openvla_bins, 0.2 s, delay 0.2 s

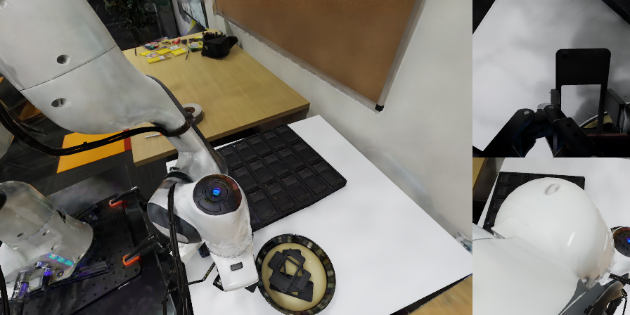R 4 287 580, 9 69 72, 50 -65 56, 51. Camera 696, -10 -69 -71

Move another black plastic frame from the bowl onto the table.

111 139 134 131 148 150 103
